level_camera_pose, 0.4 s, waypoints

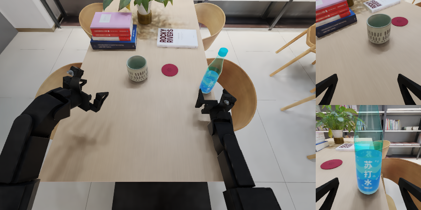R 232 488 344, 0 -1 100, 100 0 0, 99. L -236 430 317, 35 52 78, 87 12 -48, 99. Base. Camera 558, 0 87 49, 100 0 0
R558622336500499600600500500099 L441608329535552578587512452099 B500500500

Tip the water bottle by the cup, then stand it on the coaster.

R558621354501499600600501499099
